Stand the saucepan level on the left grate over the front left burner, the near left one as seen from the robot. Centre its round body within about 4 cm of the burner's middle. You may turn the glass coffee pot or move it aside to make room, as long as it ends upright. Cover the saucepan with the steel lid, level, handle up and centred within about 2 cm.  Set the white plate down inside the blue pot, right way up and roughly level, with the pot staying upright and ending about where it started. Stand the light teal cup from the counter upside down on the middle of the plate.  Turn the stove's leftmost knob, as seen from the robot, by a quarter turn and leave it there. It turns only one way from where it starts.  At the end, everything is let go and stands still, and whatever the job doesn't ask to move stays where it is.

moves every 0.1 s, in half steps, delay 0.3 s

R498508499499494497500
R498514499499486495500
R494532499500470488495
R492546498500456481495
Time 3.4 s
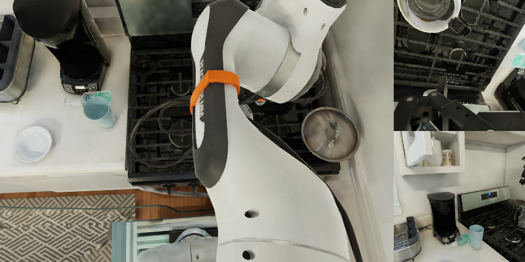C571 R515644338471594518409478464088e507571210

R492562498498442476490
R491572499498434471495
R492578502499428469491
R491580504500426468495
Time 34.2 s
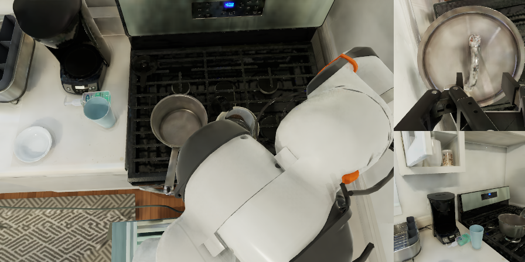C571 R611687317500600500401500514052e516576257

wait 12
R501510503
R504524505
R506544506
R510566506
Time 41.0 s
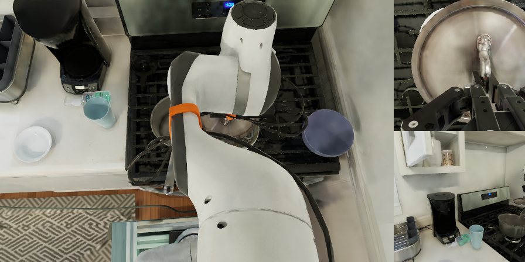C571 R519666328501600501400501502013e506570212

R370564507499498502490
R416602508
R451626508
R479618508
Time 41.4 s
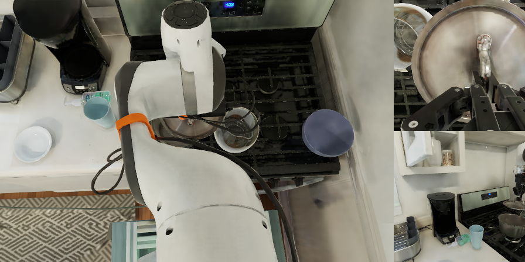C571 R494668329501600501400501497013e505570213

R490598508496504502490
R495570509497506501490
R497552510
R497530510
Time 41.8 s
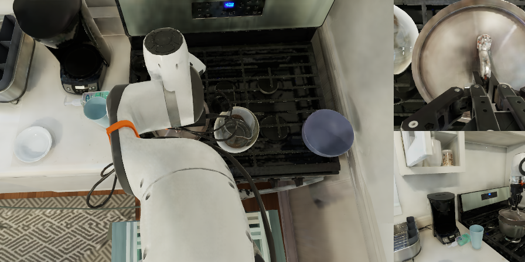C571 R486684329501600501400501496013e503569220

R498516508
R498504508
R499502506
R499502506
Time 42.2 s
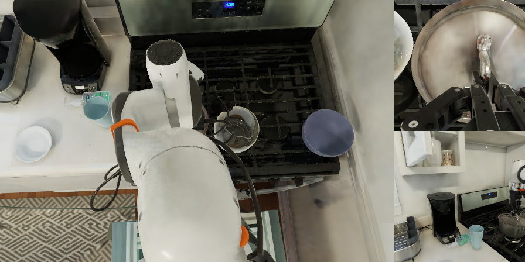C571 R485693329501600500400502496013e501568226

R499502506
R499502506
R497500505
R497500505
R497500505
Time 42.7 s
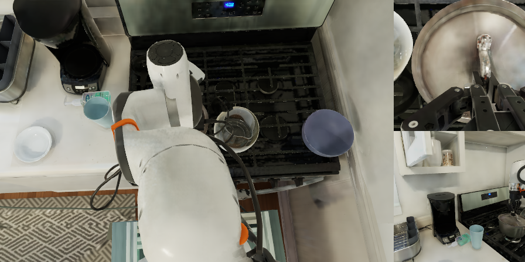C571 R486693329501600500400501498013e501568226

R498500503
hold
hold
hold
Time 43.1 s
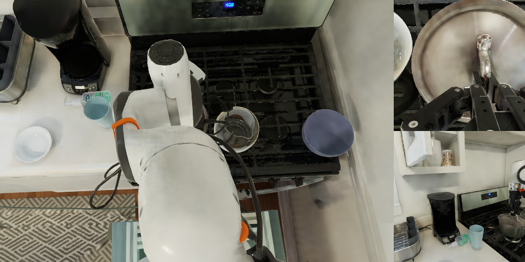C571 R485693330501600500400501499013e501568226

hold
R499500497499498502532
R499500497499498502532
R499500497500498500531
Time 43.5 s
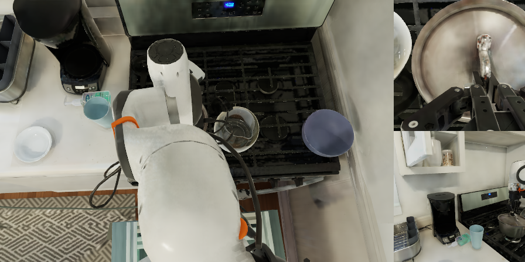C571 R485693330501600500400501499013e501568227

R502500497498498499522
R501502494498498499513
R503502495
R503502495
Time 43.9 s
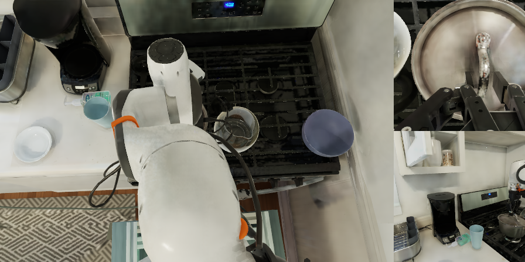C571 R485693331500600500400500499036e501568227

R503502495
R503502495
R502502497
hold
hold
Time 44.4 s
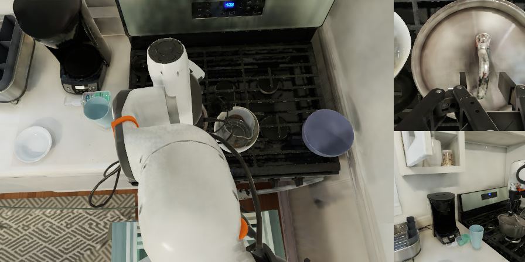C571 R485693330500600500400500499045e501568227

hold
R501478498
R501454498
R488420488501500494500
R477390477503498490500
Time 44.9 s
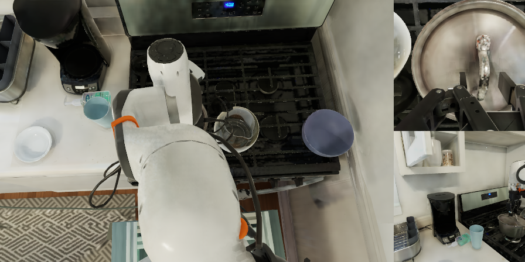C571 R485693330501600499400501498045e501568227

R444406441508496475500
R418432407512498460500
R396470378514496448492
R388498364516496442492
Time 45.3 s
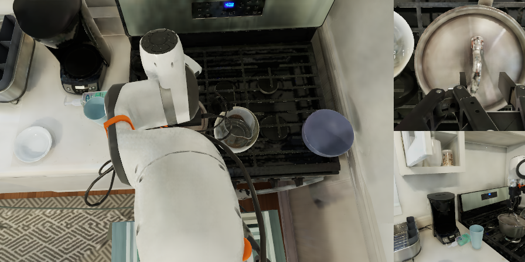C571 R482682327504600498400504495045e501569220

R391518361517496440481
R397526367517496440486
R407540375517496440476
R411552380516496442486
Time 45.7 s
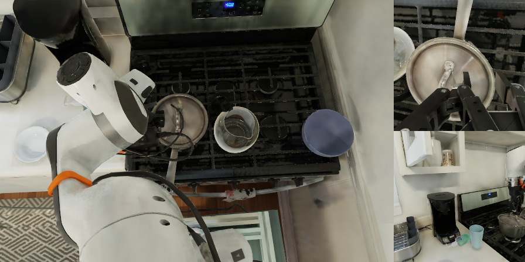C571 R466679311527596502404527491035e500570211

R430586394512498449479
R446614403509500457487
R481644426506502471493
R510664441502504480500
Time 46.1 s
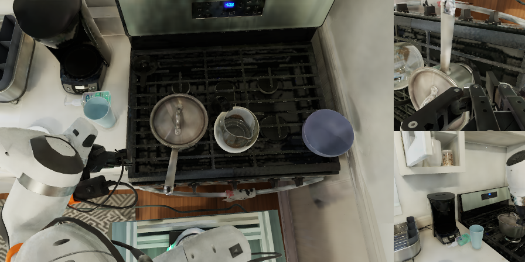C571 R452685289554584511417555490011e494570212

R534676455501504491500
R548684459
R574670469
R596652480
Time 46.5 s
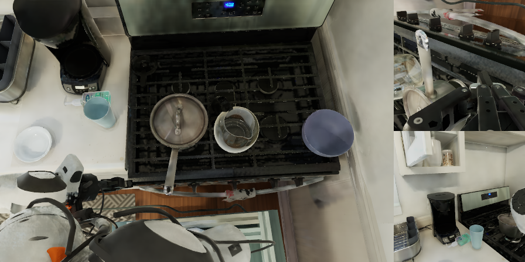C571 R451706277568572514428569491000e481571231

R596612492500506504500
R586578500500506504500
R550544502501504505500
R521522501503502506500
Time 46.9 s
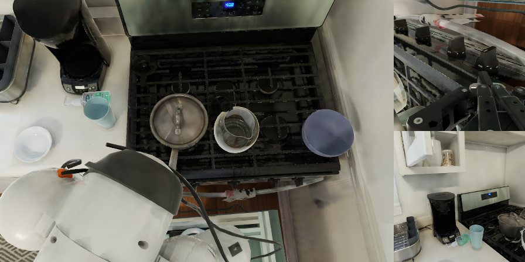C571 R464728273569571514430570491000e474574248

R503512499505502508500
R497508498505502508500
R497508498505502508500
R498506499505502508500
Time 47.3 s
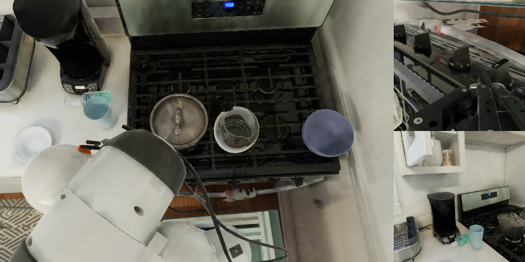C571 R471733274570571512430571491000e474576254

R500504500504500505500
hold
hold
hold
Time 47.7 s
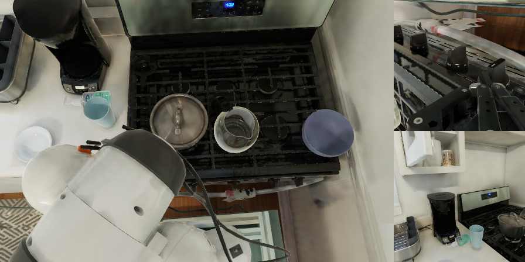C571 R470734273568572513428569492000e474576254

R501496503
hold
hold
hold
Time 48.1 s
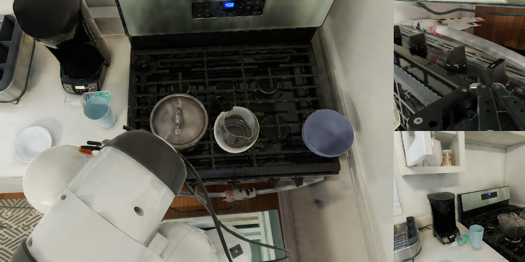C571 R470734273567573513428569493000e474576254

hold
hold
hold
R519512504499500497500
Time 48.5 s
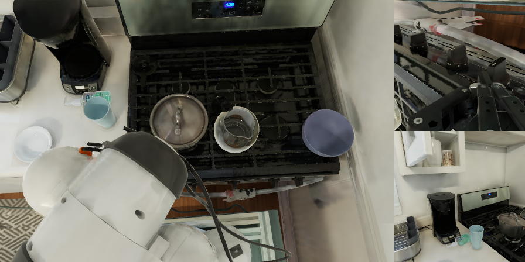C571 R470733274567573514428569493000e474576253

R542524508499500495500
R566546514498500492500
R581566513497502489500
R563578503497506494500
R542582492496506495500
R518564490497506498500
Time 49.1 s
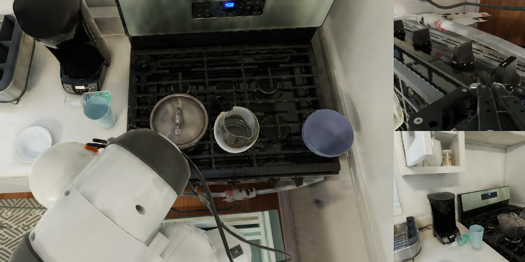C571 R478736277569570517430571492000e474578257

R503544495497504498500
R487528499500504504500
R477518503500504512500
R472514504501504514500
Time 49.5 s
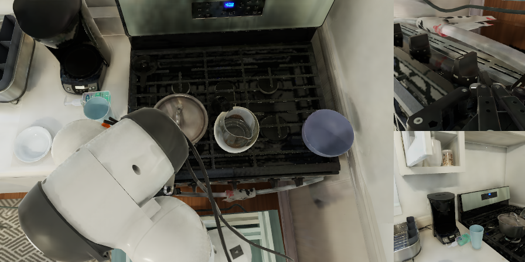C571 R484743276570570515431572491000e472582266

R474508505501504514500
R477504507501504514500
R471504506501504517500
R465504507501502517500
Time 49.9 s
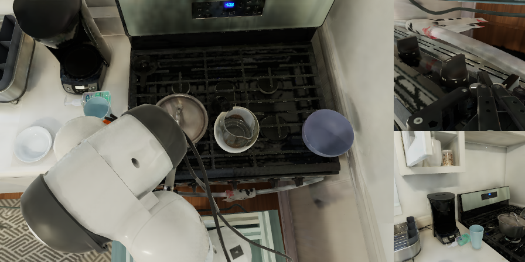C571 R481746275567573513427568491000e472584268

R461504507501502517500
R461504507500500516500
R461504507500500516500
R468504507500500512500
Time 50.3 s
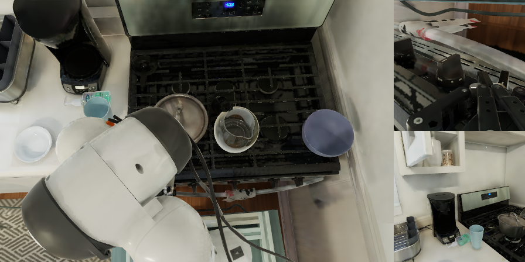C571 R478746275562577512423563493000e474582266

R476502509499500509500
R481490509501500505500
R484480511
R479472511
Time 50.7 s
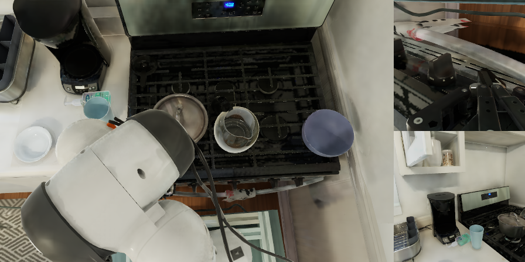C571 R475746274559580512420560493000e474581264

R479470508
R485476505
R495482501
R504498498
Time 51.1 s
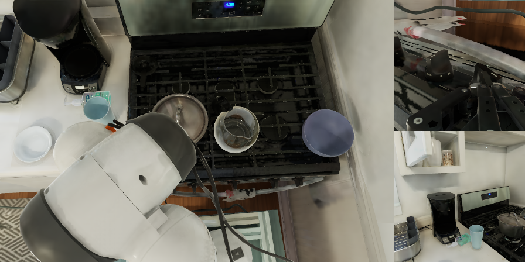C571 R472744276557581513419558493000e475579262

R506508494
R506514494
R505516496
R504520498
